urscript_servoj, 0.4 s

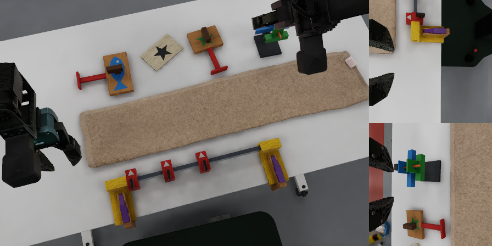R joints -75 -45 70 -74 68 -51 44, 628 -271 163, 50 0 -87, -2 100 -1, 46. L joints -84 51 -96 -78 -5 -62 -82, 388 271 142, -24 0 -97, -3 100 0, 41. Camera 170 50 856, 33 -8 -94, -23 -97 0
servoj([-1.3050, -0.7927, 1.2283, -1.2986, 1.1938, -0.8970, 0.7630]) # right
rq_move(131) # right
servoj([-1.4701, 0.8923, -1.6737, -1.3558, -0.0792, -1.0843, -1.4293]) # left
rq_move(145) # left

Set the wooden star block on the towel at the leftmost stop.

servoj([-1.2345, -0.7303, 1.2352, -1.3869, 1.3058, -0.7286, 0.7591]) # right
rq_move(164) # right
rq_move(142) # left
